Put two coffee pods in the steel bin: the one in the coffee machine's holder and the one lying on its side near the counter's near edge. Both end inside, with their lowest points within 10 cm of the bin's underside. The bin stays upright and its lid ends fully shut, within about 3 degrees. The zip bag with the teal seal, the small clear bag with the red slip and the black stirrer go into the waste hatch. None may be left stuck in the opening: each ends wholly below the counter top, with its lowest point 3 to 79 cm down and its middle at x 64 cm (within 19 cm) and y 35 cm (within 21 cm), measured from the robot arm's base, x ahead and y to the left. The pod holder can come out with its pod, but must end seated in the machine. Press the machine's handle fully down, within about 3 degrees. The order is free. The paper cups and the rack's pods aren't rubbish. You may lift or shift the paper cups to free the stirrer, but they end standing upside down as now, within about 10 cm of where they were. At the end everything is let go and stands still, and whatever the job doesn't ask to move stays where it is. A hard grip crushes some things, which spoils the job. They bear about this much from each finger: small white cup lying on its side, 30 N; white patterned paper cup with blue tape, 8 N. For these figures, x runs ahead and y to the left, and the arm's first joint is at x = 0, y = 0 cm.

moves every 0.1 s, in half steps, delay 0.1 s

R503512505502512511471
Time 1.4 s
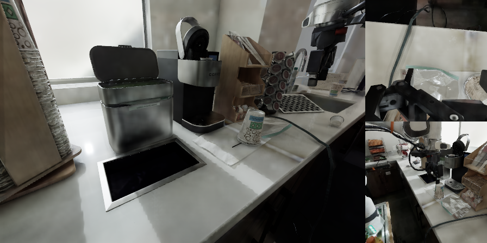C525 R612519372516599498420511441089e644426264

R507526509505526521471
R508538513507536530473
R514542514509542534484
R512542512508546536494
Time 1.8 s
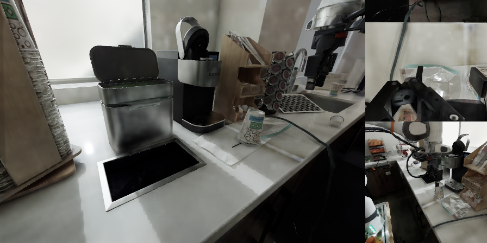C525 R612522374507600498414505449063e645426264

R511540510508546536500
R509538509510546538500
R509536508510546538500
R509536506510546536500
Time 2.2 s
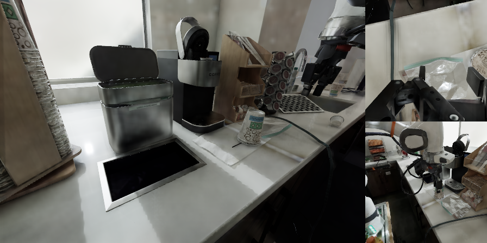C525 R614528377492600501406493467060e646426264

R509534506510546536500
R509534506510546536500
R511534506510548536500
R511534508510546536500
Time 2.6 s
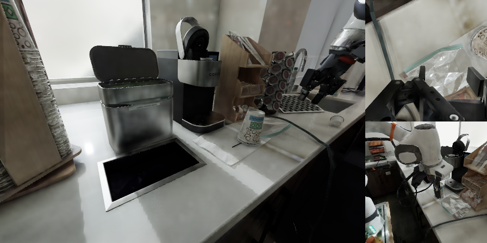C525 R615535380474596511404475490060e648426264

R509532508510546536500
R507532507510544536500
R507532509510542536500
R507534509510540536500
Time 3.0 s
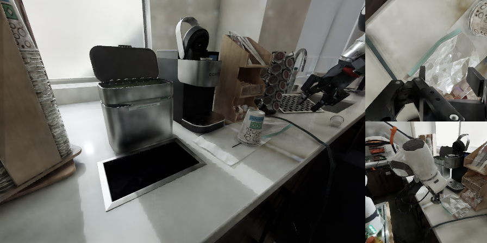C525 R617541383461589523410458512060e650426264

R508536511511540534500
R512538514511542534500
R514540516509542532500
R514542516509542530500
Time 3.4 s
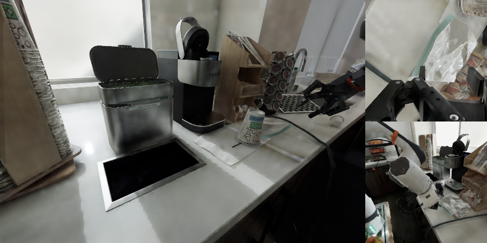C525 R618546385451579537425441528060e653427267

R515542519509540530500
R517540519508538526500
R519532523509534522500
R514522527507528519500
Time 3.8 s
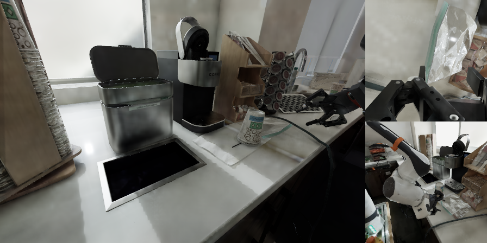C525 R620552385448569550443428540060e654427273

R510512526506518513500
R508510526506516511500
R508510526506516511500
R506512523506518511500
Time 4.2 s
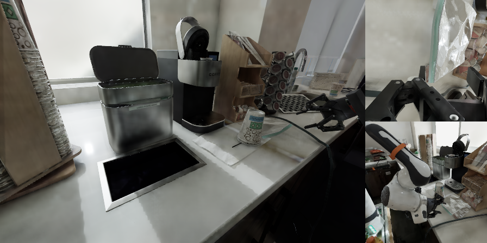C525 R621555387448564557454423544060e651427277

R509514522506518513500
R509512522506516511500
R509508518505512507500
R508504513504506503500
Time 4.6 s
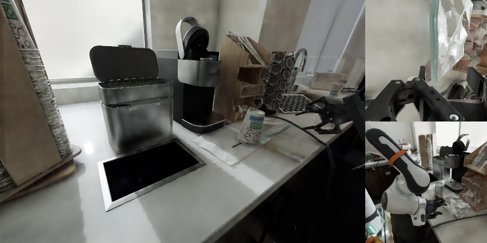C525 R622557388449559562463420546060e648427280

R506500513
R504496513
R506494513
R506494513
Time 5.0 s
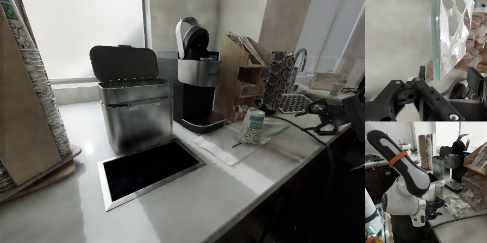C525 R622558389449559563464419547060e647427281

R504496511
R501498506
hold
hold
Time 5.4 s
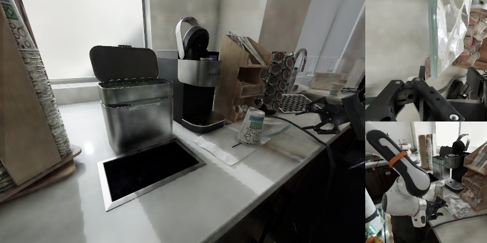C525 R623557390450558564465418546060e647427281

hold
hold
hold
hold
R490520513500498500489
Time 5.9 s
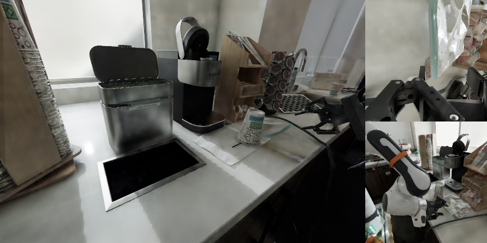C525 R623557390450558564464419546060e646427282

R480538523500496500489
R482540523498496498491
R481548527497496495500
R481546529497496495500
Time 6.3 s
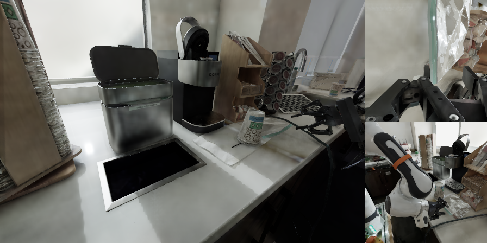C525 R620560393448556564465417544049e641428286

R481542529
R484536522
R485530520
R483524518
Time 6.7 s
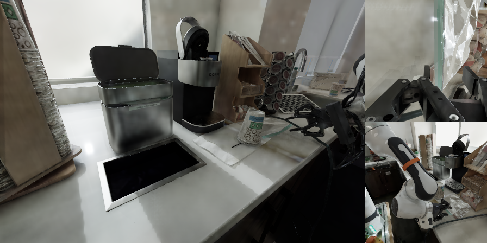C525 R618564397448557564463418543049e632431293

R483518516
R482516513
R482516513493502503500
R482514513493502503500
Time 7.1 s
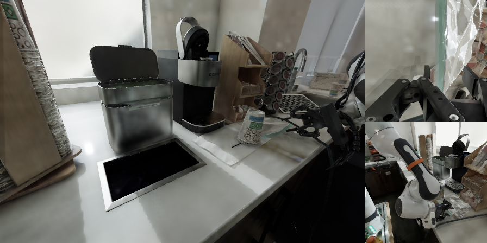C525 R616566399448557564462418543049e628432296

R484514510493502503500
R487512504495502503500
R490512500495502503500
R492510497495502503500
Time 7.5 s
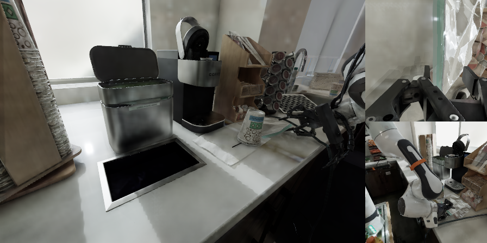C525 R615567401449557564462418543049e626433298

R492508497493500503500
R492506497495500503500
R493506495495500503500
R495506495
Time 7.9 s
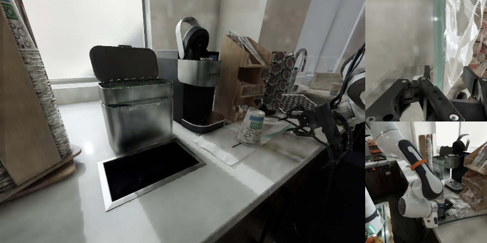C525 R614567401448557564462418543049e625434298

R499506496
R502502498
R504500499
R504498501
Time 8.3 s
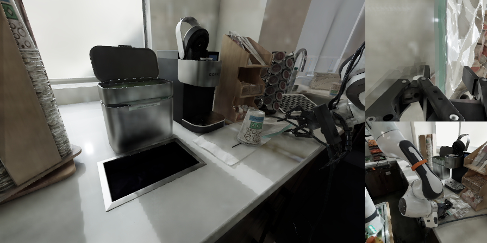C525 R614568401448558563463418545049e625434298

hold
hold
hold
hold
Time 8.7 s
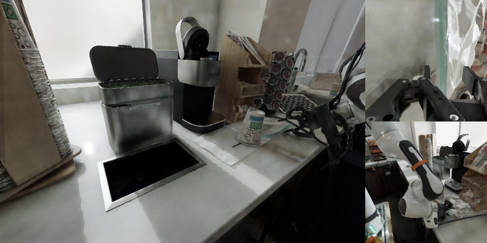C525 R614568401448558563463419545049e625434299

hold
hold
hold
R500498498500500500460
R500498498500500500460
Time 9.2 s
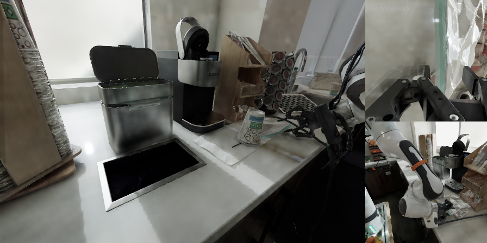C525 R614568401448558563463419544048e625434299

R500498498500500500460
R500498498500500500464
R500498498500500500473
R500498498500500500481
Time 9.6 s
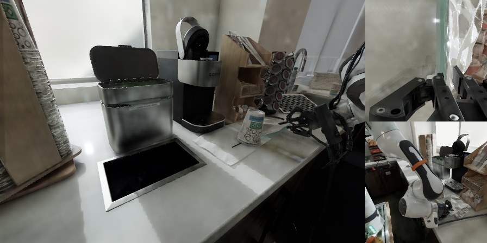C525 R614568401448558563463419544019e625434298

R501468496500502500481
R503438494500502500481
R505404493491502492490
R506376489484500487490
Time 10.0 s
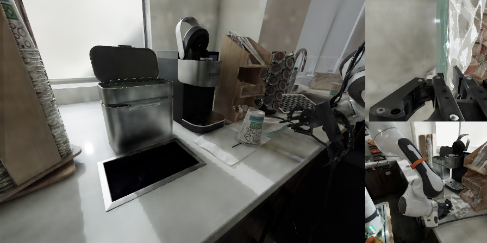C525 R615565401448559562462420545019e628432295

R500358488480500485490
R493380491487502490490
R492400487487502492490
R493424481487502492490
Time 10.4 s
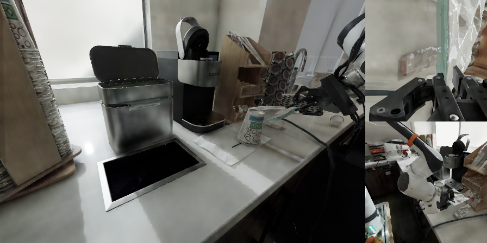C525 R616547402453569556455427552019e643427282

R494436477483500489490
R494438475483502489490
R496426475482502487490
R502440472482502489490
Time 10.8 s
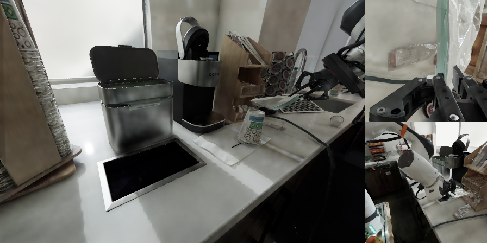C525 R616534401458576550450435557019e651427272

R503422468474502486490
R507406467467500480490
R506428475474502486490
R503458484483502493490
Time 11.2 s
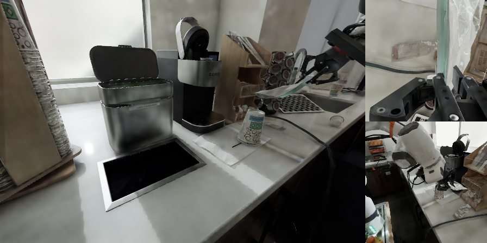C525 R617520399465584542444445562019e650426262

R498498488488502498490
R495522491488500498490
R493526493490500498490
R491524494490500500490
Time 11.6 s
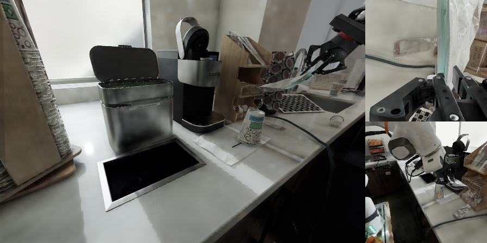C525 R618515398468586541444448565018e650426258

R492520497492500501490
R496512501
R497504504
R497498504
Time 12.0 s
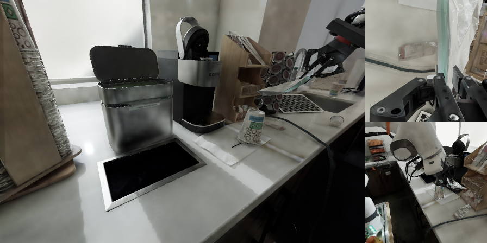C525 R617518397468587537444451566018e649426260

R498496502
R498496500
hold
hold
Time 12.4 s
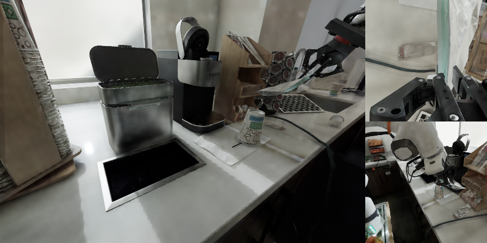C525 R617518397468587537444451567018e649426260

hold
R474498484500500500490
R450496468498500498490
R431496452496502497490
R424496441497502495490
R432498434497502493490
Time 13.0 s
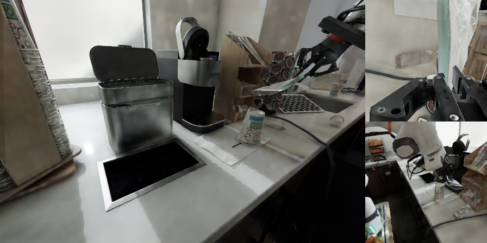C525 R609517395468588535444452568018e647426259

R436498431497502493490
R440498432497502493490
R440498434497502491490
R442498434497502491490
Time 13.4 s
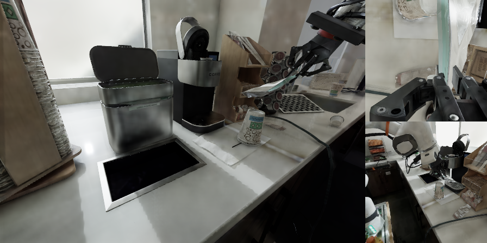C525 R596516387469589533444455570018e646426255

R441498436497502491490
R441500438499504492490
R443500440499504492490
R443500440499504492490
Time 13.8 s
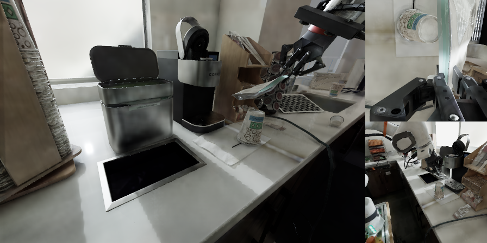C525 R584515379472591531444458571018e645427252

R443498440499502492490
R442498442499502494490
R440496442499502494490
R438496445499502494490
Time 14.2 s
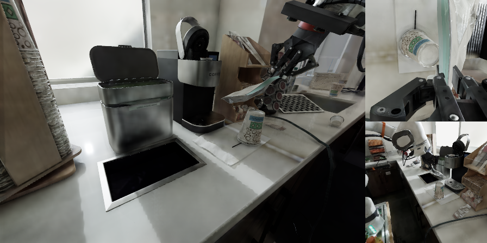C525 R573515370474592529444461573017e643427249

R434496447497502493490
R429494452497502493490
R426494456497502493490
R421498461499502494490
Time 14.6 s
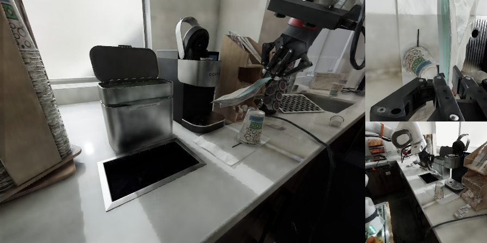C525 R562515362476593527444464575017e641427248

R419502465497502493490
R416506468495502493490
R413508472495500491490
R411510476491500491490
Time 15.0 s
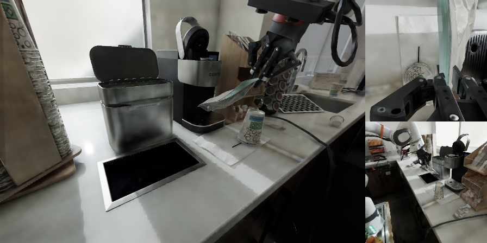C525 R550516355479595525444467576017e638427249

R408512477488502488490
R408514483484502487490
R407516489482502485490
R406518495482502485490
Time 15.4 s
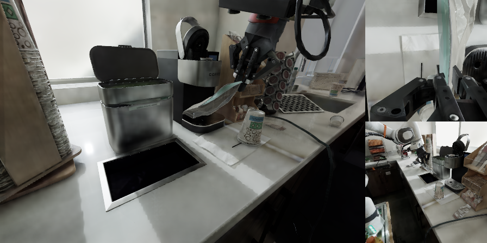C525 R537517349484597519443476579017e633426257

R403520499482502485490
R402522503482502487490
R400524504482502487490
R398526504482502487490
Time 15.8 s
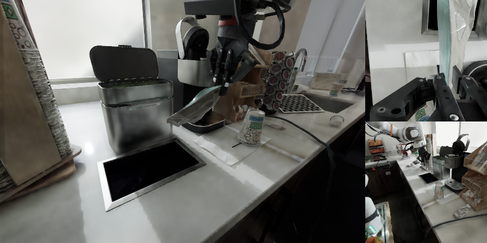C525 R525520346492599509443488581017e625427271

R396528502482502487490
R395532499482502487490
R393534499482502487490
R399546500482502487490
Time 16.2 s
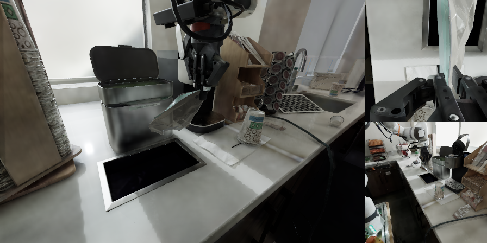C525 R514523345498600501444498583017e618431286

R403556501480502485490
R417572503485500490490
R428584507493500493490
R448592510
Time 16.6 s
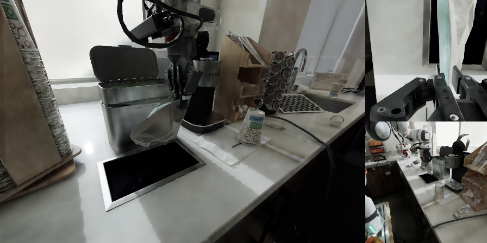C525 R500531343504599489445511583017e606441300

R464596508
R474594510
R478596511508498501490
R484598510508498501490
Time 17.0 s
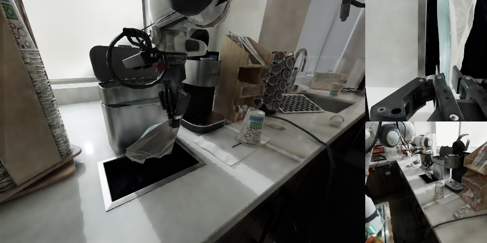C525 R496545343506599486446515583017e600449306

R489600508508498501490
R493598505508498501490
R493588505510498502490
R493574503510498500490
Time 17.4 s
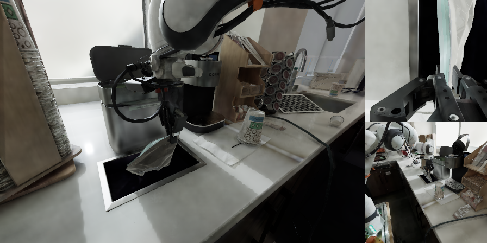C525 R495557344505599486446515583017e597453309

R496550501510498500490
R496540501510498500490
R496536501510498502490
R497536504510496502490
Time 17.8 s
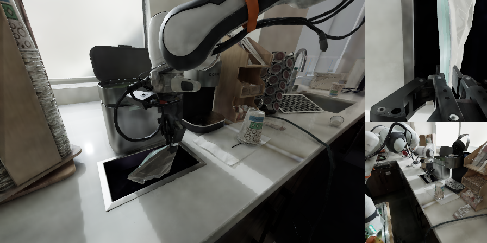C525 R495565344506599486446515583017e595456311

R498536502510496502490
R498534502508496499490
R498534502508496499490
R498532502510496500490
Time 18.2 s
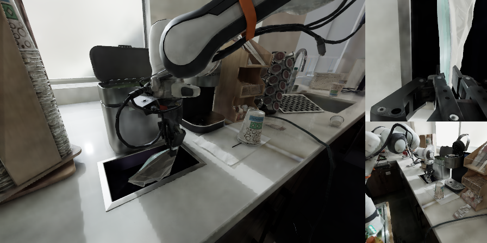C525 R495569344506599486446515583017e595457312

R495532503510496502490
R495524503510496502490
R496520501510498502490
R498514502510496502490
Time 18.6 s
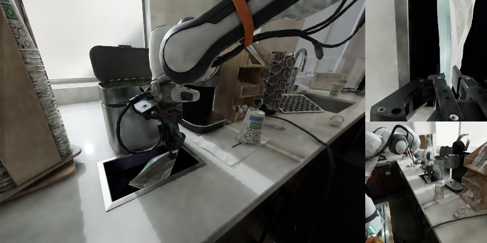C525 R495572344505599486446515583017e594458312

R498512502510496500490
R500512502508496499490
R500512502508496499490
R500510500508498501490
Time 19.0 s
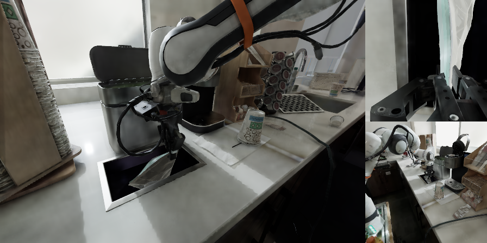C525 R495572345505599487446514583017e593458312

R500506498
hold
R506496501
R506492503
